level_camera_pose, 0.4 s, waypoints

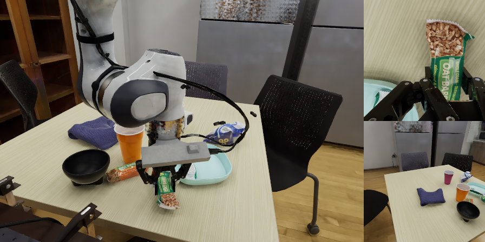R -31 408 444, 0 100 1, -97 1 -25, 42. Camera 435, 2 43 90, 100 -4 0
R492602361500600501403501475042

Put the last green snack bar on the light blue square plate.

R489588362500600500403500476001
